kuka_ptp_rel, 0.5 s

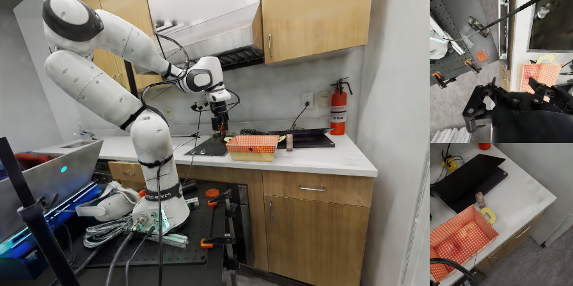R joints 24 -40 29 -160 27 129 52, 217 295 379, 4 13 -99, 34 93 14, 88. Camera 268 -541 573, -11 96 -27, 99 8 -13

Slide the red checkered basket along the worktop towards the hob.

PTP_REL {A1 0.49, A2 0.07, A3 -0.49, A4 -0.09, A5 -0.42, A6 0.17, A7 0.30}
